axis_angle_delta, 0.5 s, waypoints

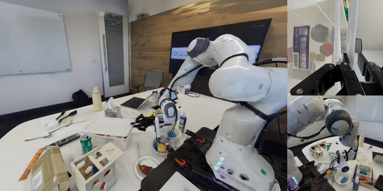R 529 67 139, 53 83 -18, 15 11 98, 22. Camera -20 493 610, 68 -65 -34, -68 -73 3

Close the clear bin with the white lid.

position: -0.8 -0.8 0.0; rotation: -0.11 -0.76 0.64 0.2
